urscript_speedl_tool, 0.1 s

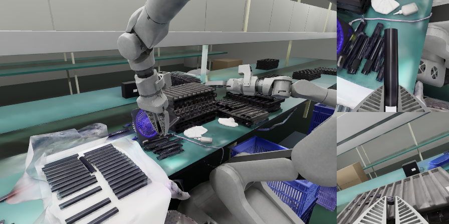R 206 246 1035, -79 11 61, 59 40 70, 11. L -24 338 685, 18 94 28, 82 1 -57, 19. Camera 490, 0 36 93, 100 0 0

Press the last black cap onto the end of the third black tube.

speedl(in_tool([-0.024, -0.087, -0.038, 0.27, -0.18, 0.56]), a=5) # right
rq_move(243) # right
speedl(in_tool([0.282, -0.033, -0.015, 0.08, 0.19, -0.26]), a=5) # left
rq_move(228) # left
